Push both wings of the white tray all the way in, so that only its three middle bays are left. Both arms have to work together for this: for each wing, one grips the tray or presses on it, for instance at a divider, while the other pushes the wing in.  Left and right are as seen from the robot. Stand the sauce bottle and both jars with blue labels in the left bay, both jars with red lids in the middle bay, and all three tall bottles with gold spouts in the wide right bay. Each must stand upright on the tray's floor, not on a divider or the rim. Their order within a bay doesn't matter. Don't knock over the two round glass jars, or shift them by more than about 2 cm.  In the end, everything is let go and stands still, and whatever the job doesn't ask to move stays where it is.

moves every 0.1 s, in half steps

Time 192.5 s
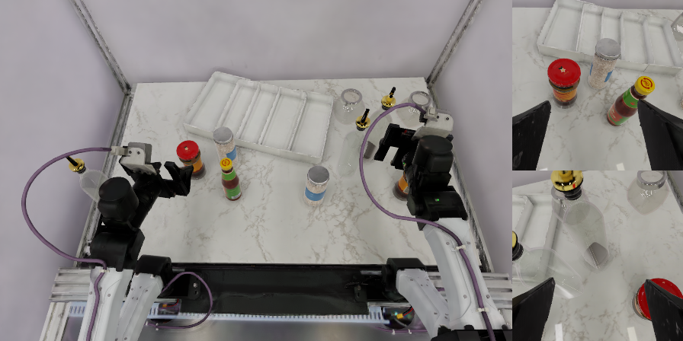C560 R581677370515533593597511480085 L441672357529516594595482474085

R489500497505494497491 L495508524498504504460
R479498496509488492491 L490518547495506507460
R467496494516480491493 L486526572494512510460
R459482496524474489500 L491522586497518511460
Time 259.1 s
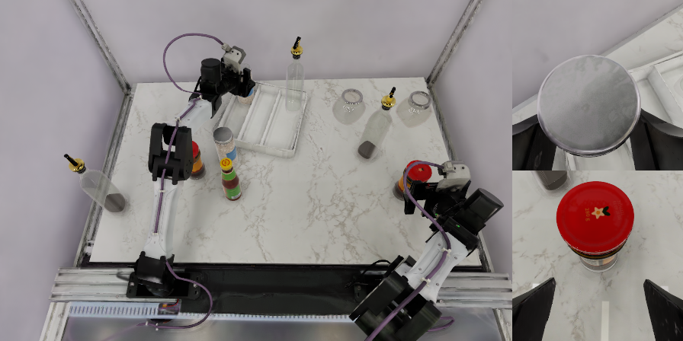C560 R602710351499546589600501501084 L482713466559527576579499439059

L498526497
L499520498
L498518497
L498520497
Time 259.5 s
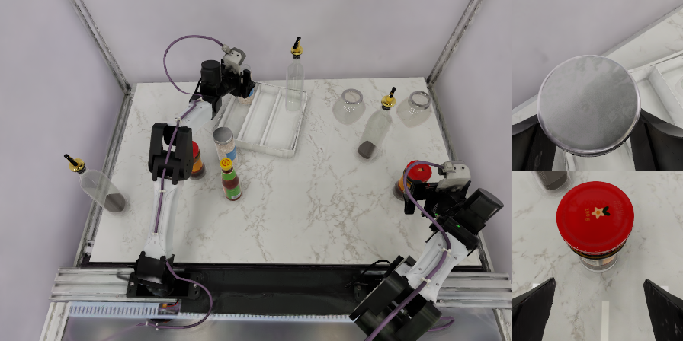C560 R602710351499546589600501501084 L482713466560525576579500439059

L498520497
L498520497494498501490
L498518497494498501490
L498518497494498501490
L496518498494498501490
L496518498494498501490
L498518497494498501490
L498518497494498501490
L498518497494498501490
L496516498494498501490
L498516497
L498516497
L498516497
L498516497
L498516497
L500516496
L498498497494500501516
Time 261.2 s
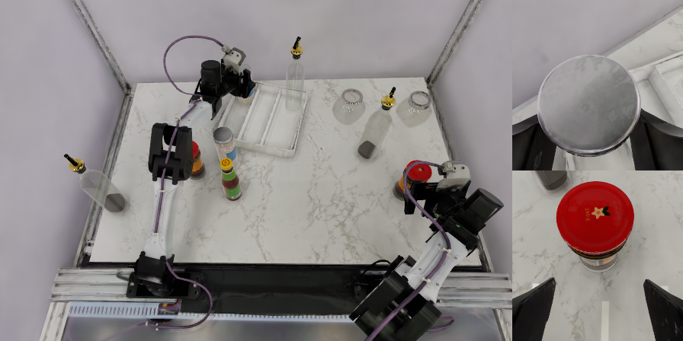C560 R602710351499546589600501501084 L482713466559525577579500439059

L498482497495500503516
L498480497497500502517
L501462502
L506438510514502497500
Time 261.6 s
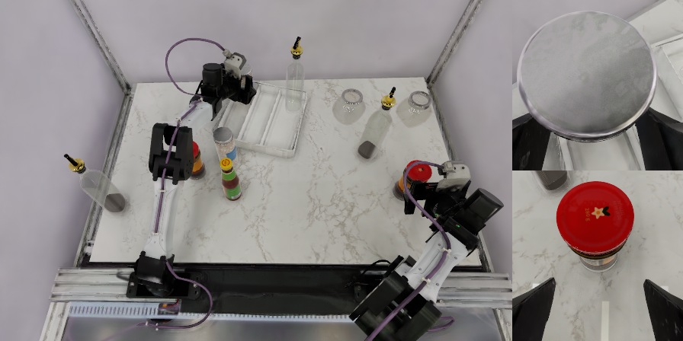C560 R602710351499546589600501501084 L481720463557534574580496440075

L506430515518502495500
L508428514518502495500
L507426517519502494500
L498420504519502494500
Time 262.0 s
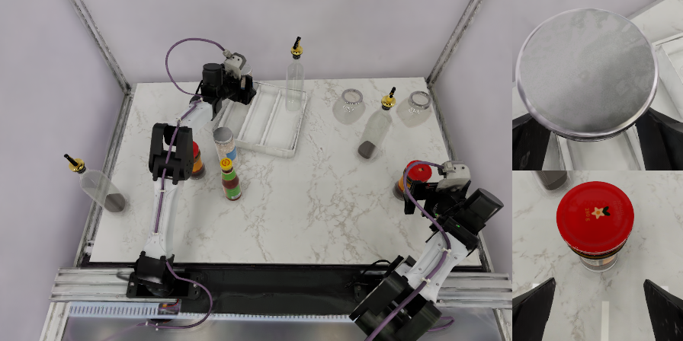C560 R602710351499546589600501501084 L481720463557534574580496440075

L489414493518502495500
L480406477516502496500
L471398466514502497500
L470380464516504496500
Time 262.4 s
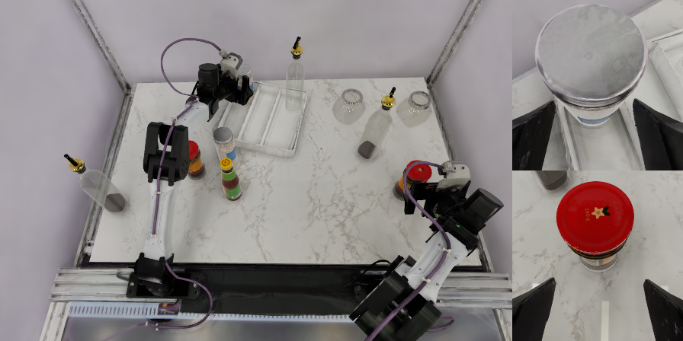C560 R602710351499546589600501501084 L478716460557534575581496441075

L472372463518504495500
L475368464516506496500
L477370463514506497500
L472378447511504499509
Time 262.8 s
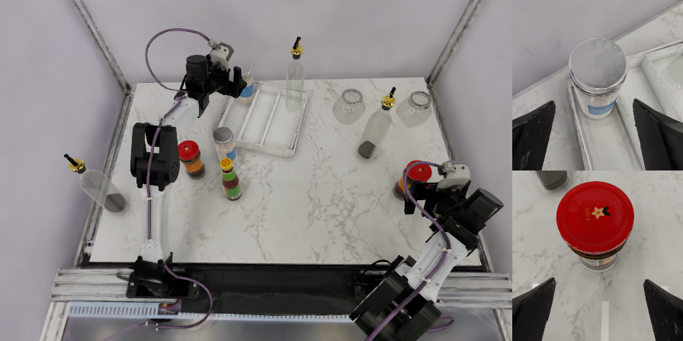C560 R602710351499546589600501501084 L473700456557529577581498441077

L464392428504500500509
L459424411499496503506
L457444407499492503500
L457464407498490505500
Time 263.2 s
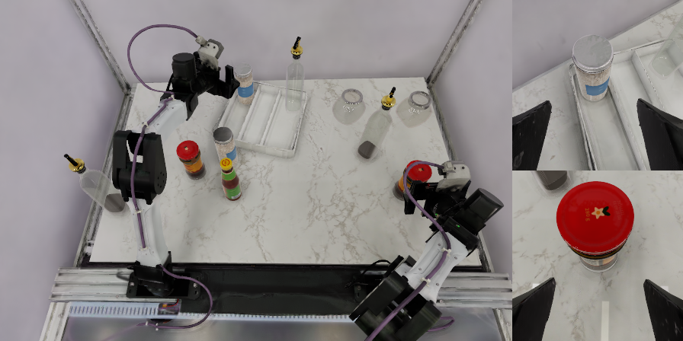C560 R602710351499546589600501501084 L467690444555530578582498443084

L467478434498492505500
L463480438500488504500
L460482433500486504500
L452488415498484505500
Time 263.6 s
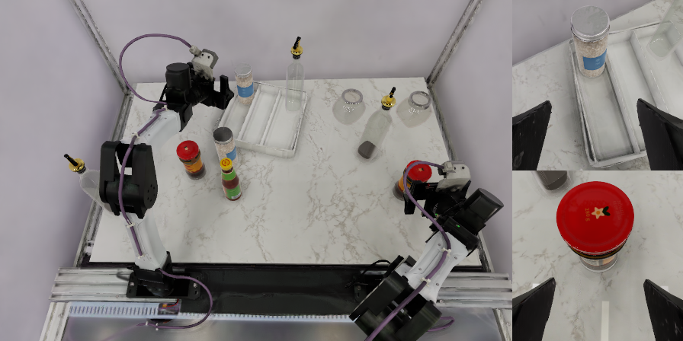C560 R602710351499546589600501501084 L463691433550534579585497447084

L462474437504488502500
L461468439505486502500
L459478436504486502500
L454492418499484503500
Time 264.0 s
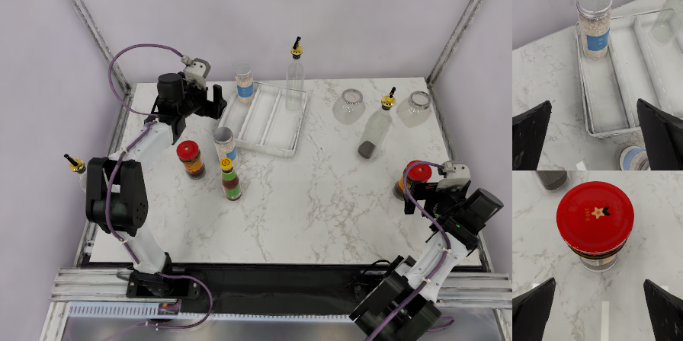C560 R602710351499546589600501501084 L457689423545536582588499452084

L463488438501486502500
L463484438501486502500
L462492432498486501500
L454506416494484501500
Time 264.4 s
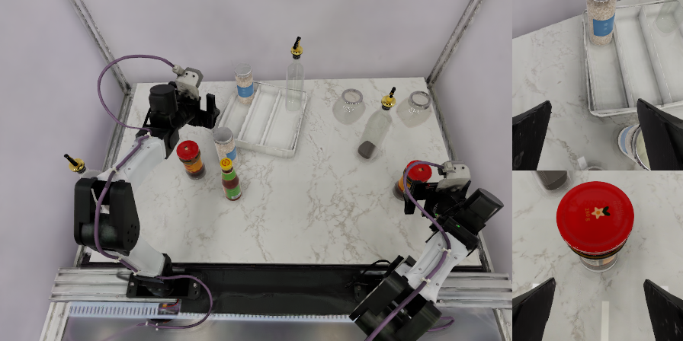C560 R602710351499546589600501501084 L452688413539536585591500458084

L463504431494486501500
L462502434496484500500
L462510429494484501500
L454524411489482501500
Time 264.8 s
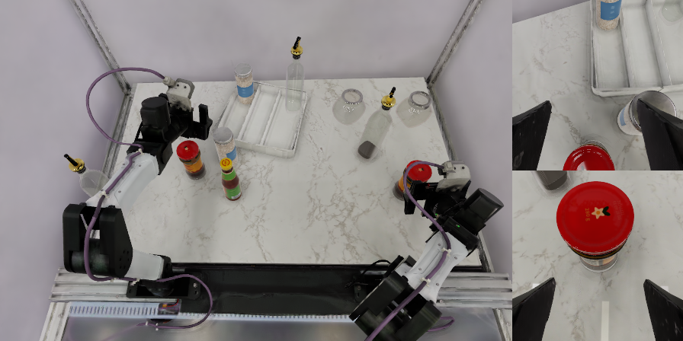C560 R602710351499546589600501501084 L447687403533537587593501464084

L463516431491486500500
L464518433492486502500
L465530430491484500500
L460550413487482501500
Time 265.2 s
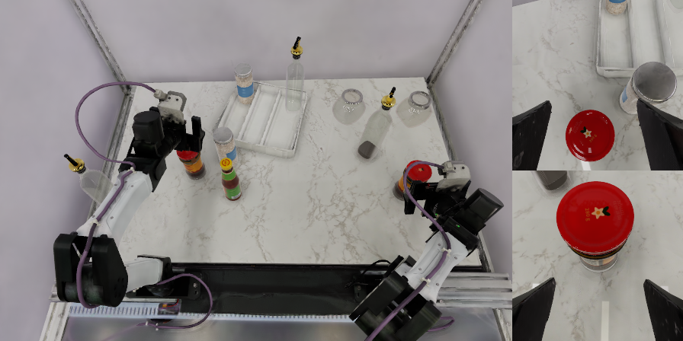C560 R602710351499546589600501501084 L442688393528539588595501470084

L468538431489486501500
L473540437491486500500
L478552437491486500500
L477574423487486501500
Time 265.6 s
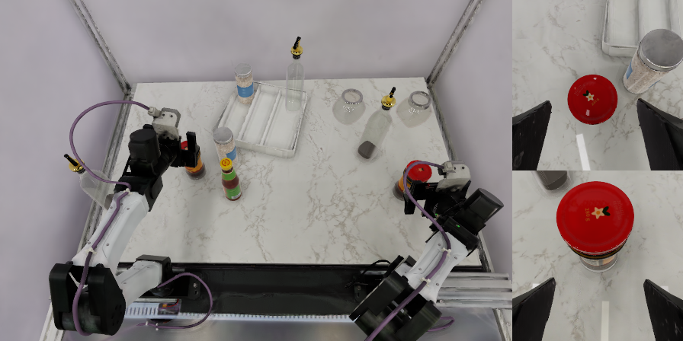C560 R602710351499546589600501501084 L438693383522542588597501476084

L482558439491488500500
L489552456493490499500
L493556467493492499500
L497564470493492499500
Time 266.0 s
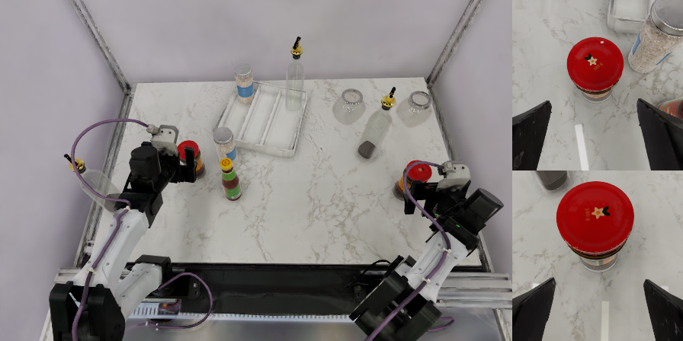C560 R602710351499546589600501501084 L436701375517546587598500481084

L499554473497494499500
L502534483
L505516493506496499500
L506512503506498499500
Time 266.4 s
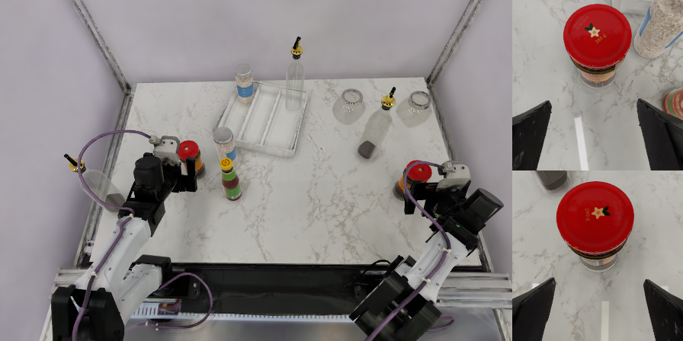C560 R602710351499546589600501501084 L435707372515548587599500483084

L508512509
L507516512
L508522509
L508522509
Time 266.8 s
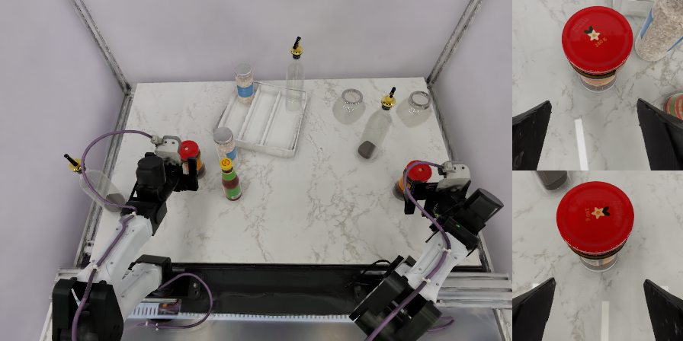C560 R602710351499546589600501501084 L435709374514547587599501484084

L508520509502500499500
L508514507
L509508504
L508504502
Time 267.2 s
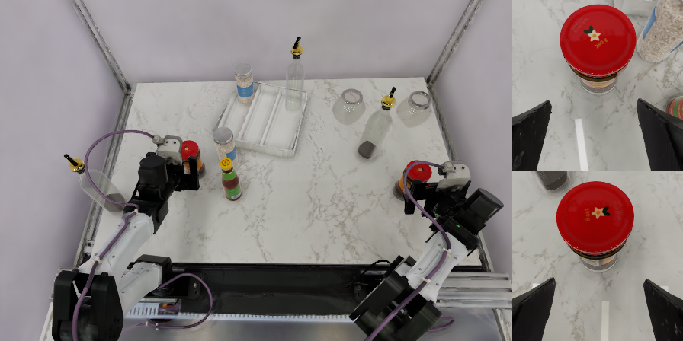C560 R602710351499546589600501501084 L435710375514547587599501484084

L507504501
L507506501
L506506499
L506508499
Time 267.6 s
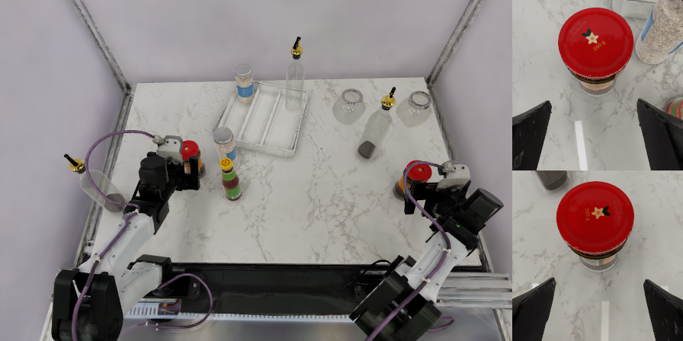C560 R602710351499546589600501501084 L436710375514546587599500484084

L503506498
hold
hold
hold
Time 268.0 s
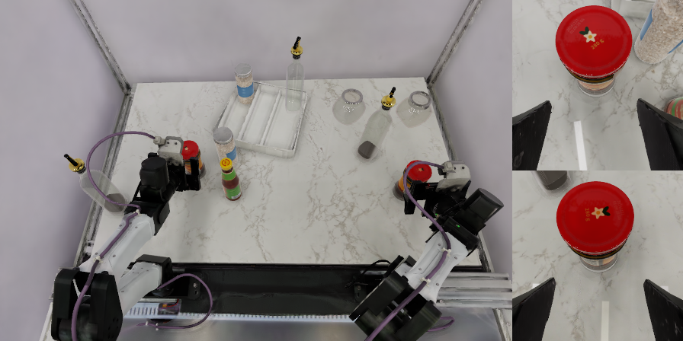C560 R602710351499546589600501501084 L436710375514546588599500484084

hold
hold
L503510517
L505520534
L508526551
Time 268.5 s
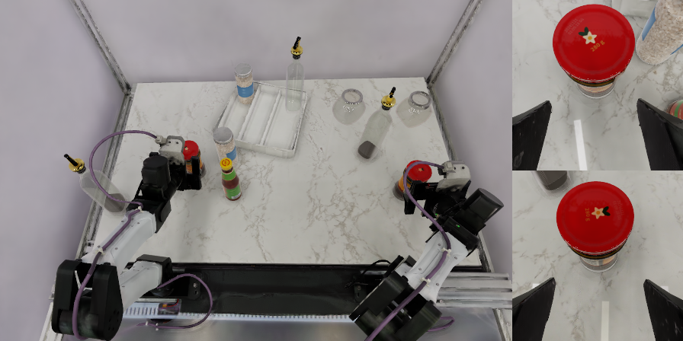C560 R602710351499546589600501501084 L436714377514549586599500484084

L510518563
L513502571511500499500
L513484580517500497500
L512472578519500496500
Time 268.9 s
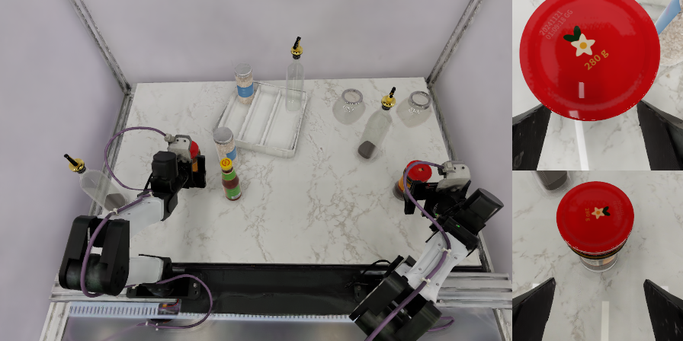C560 R602710351499546589600501501084 L438723383514553584599500484084

L512466569519498496500
L508462551517498497500
L505464536515500498500
L504466528512500498500
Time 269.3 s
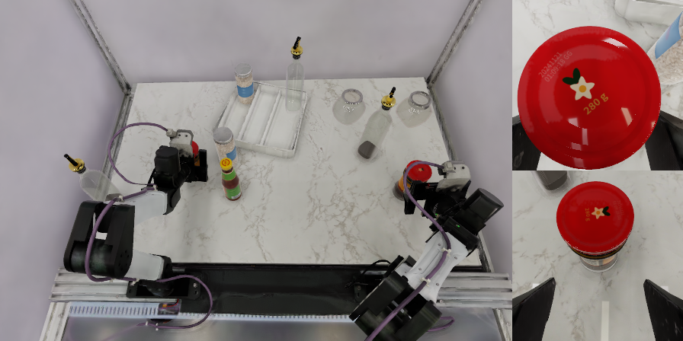C560 R602710351499546589600501501084 L438722387514550586599500484084

L502470524511500499500
L500474521508500498500
L502476520506500499500
L501478518
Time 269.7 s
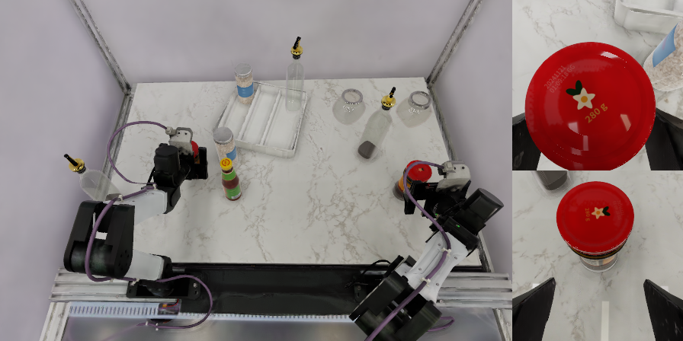C560 R602710351499546589600501501084 L439720389514547587599500484084

L500486512
L498496504500500500460
L496504498498500501460
L498504497498500501460
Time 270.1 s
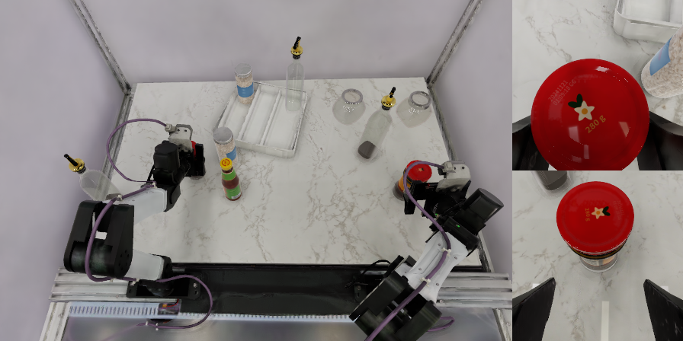C560 R602710351499546589600501501084 L439718391514546588599500484065

L501504497498500501460
L499504498498500501460
L498504497498500501460
L498490497
L501478497
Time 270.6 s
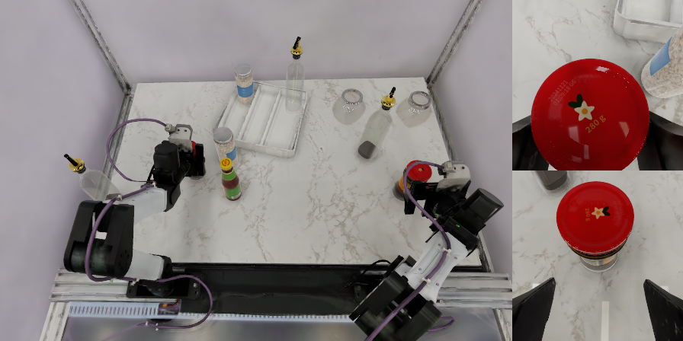C560 R602710351499546589600501501084 L439718391514546588599500484066

L501456497
L499434498
L498412501
L500390509511500499490
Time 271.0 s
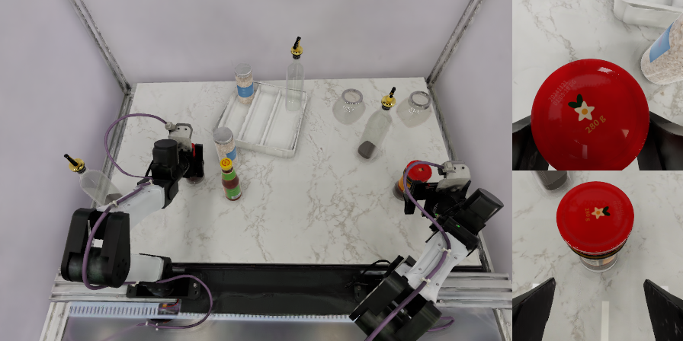C560 R602710351499546589600501501084 L438718387514555582599500484066

L503376521519500496490
L505368529526500497490
L504386532528500496490
L505408529528500496490
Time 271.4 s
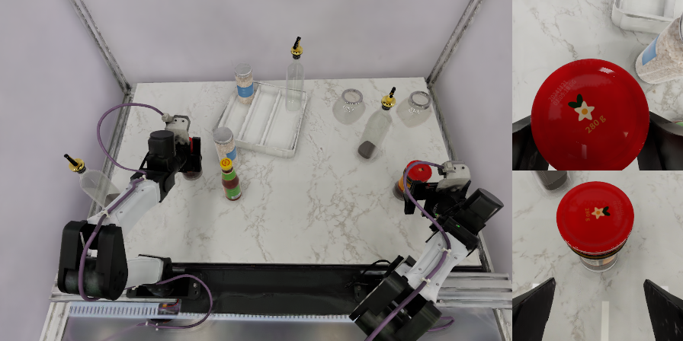C560 R602710351499546589600501501084 L438710387514557581599500484066

L503424526525498495490
L504426528528500496490
L504422532529500495490
L504418535531500494490
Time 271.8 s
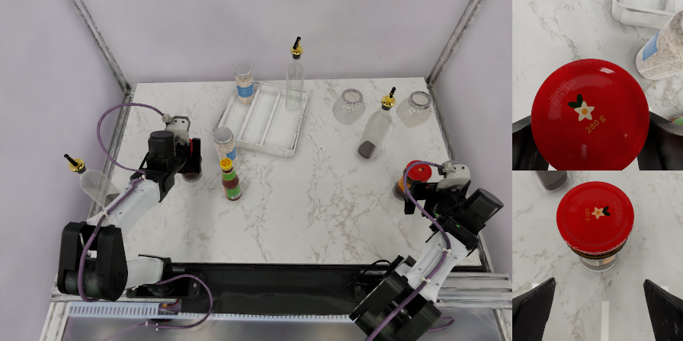C560 R602710351499546589600501501084 L438710386513558581599500484066

L505420534531500494490
L505430534528500496490
L505448529521500497490
L503472521515500498490
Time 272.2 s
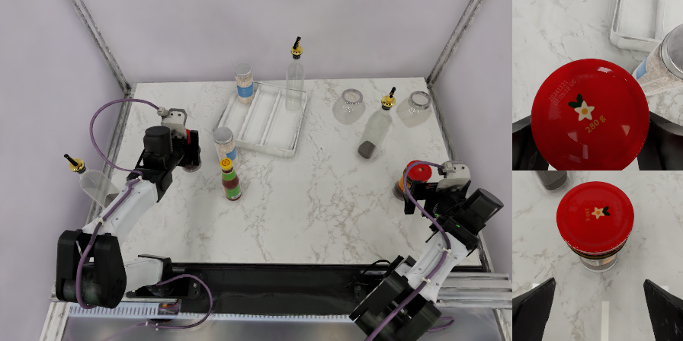C560 R602710351499546589600501501084 L439701389514548586599500484066

L501490511506500499490
hold
L500506500
L499508498
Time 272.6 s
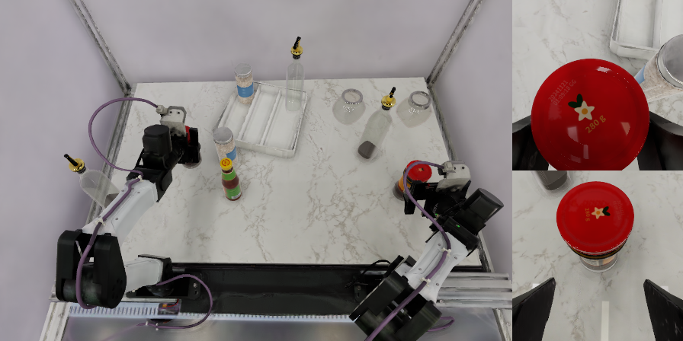C560 R602710351499546589600501501084 L439700391514546588599500484066

L499508498
L504502519
L506496538498504501490
L514488566498506501490
L520478583500510500490
L521474582502510499490
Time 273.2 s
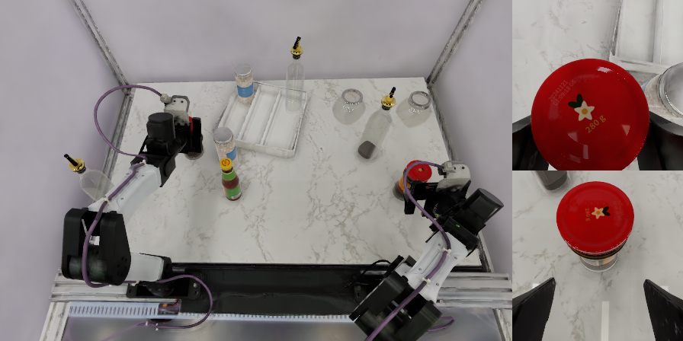C560 R602710351499546589600501501084 L441699400516547587598500482066

L529476580502512499490
L534480577500512500490
L542484578498512501490
L554490571498514501490
